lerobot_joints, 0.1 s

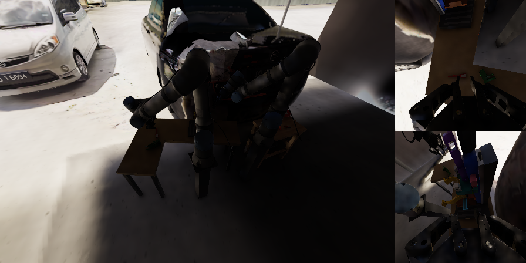R joints -56 -90 -137 -18 123 -21, 365 12 740, -2 64 -76, 88 -36 -33, 42. L joints -27 -97 -122 -62 71 -192, 379 516 675, 21 -31 -93, -94 19 -28, 29. Camera -509 482 1448, 66 -24 -71, -35 -94 0
{"right_j1.pos": -55.6, "right_j2.pos": -90.0, "right_j3.pos": -137.1, "right_j4.pos": -18.4, "right_j5.pos": 123.0, "right_j6.pos": -20.7, "right_grip.pos": 48, "left_j1.pos": -26.6, "left_j2.pos": -97.4, "left_j3.pos": -122.0, "left_j4.pos": -62.2, "left_j5.pos": 70.7, "left_j6.pos": -191.8, "left_grip.pos": 34}

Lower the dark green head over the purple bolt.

{"right_j1.pos": -55.6, "right_j2.pos": -90.0, "right_j3.pos": -137.1, "right_j4.pos": -18.4, "right_j5.pos": 123.0, "right_j6.pos": -20.7, "right_grip.pos": 48, "left_j1.pos": -19.4, "left_j2.pos": -108.6, "left_j3.pos": -115.6, "left_j4.pos": -66.6, "left_j5.pos": 73.2, "left_j6.pos": -201.7, "left_grip.pos": 34}
